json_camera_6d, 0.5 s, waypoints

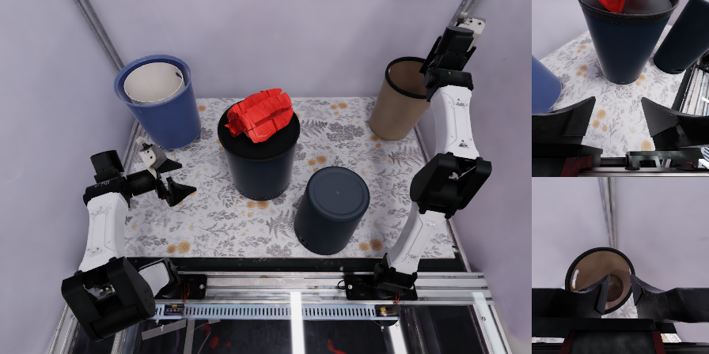R 523 -326 800, 58 -52 63, 81 48 -34, 43. L -233 -2 775, 81 -33 49, 56 70 -45, 91. Camera 858, -2 -51 -86
{"right": {"position": [0.523, -0.326, 0.800], "rotation": [0.132, -0.706, -0.696, 0.807, 0.484, -0.338], "gripper": 0.043}, "left": {"position": [-0.233, -0.002, 0.775], "rotation": [0.195, -0.635, -0.748, 0.557, 0.699, -0.448], "gripper": 0.091}}

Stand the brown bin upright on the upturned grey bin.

{"right": {"position": [0.568, -0.323, 0.809], "rotation": [0.175, -0.651, -0.738, 0.720, 0.596, -0.355], "gripper": 0.042}, "left": {"position": [-0.233, -0.002, 0.775], "rotation": [0.195, -0.635, -0.748, 0.557, 0.699, -0.448], "gripper": 0.091}}
